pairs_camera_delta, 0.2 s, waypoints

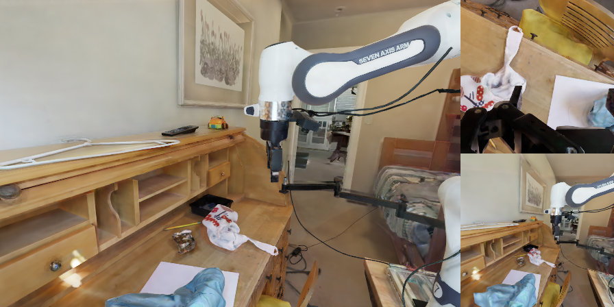R 123 63 652, 4 93 36, -6 36 -93, 84. Camera 550, 3 -98 -21

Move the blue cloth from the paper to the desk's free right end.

position x=-111 y=+43 z=-55 rotation rx=-2.1 ry=+1.0 rz=+4.1
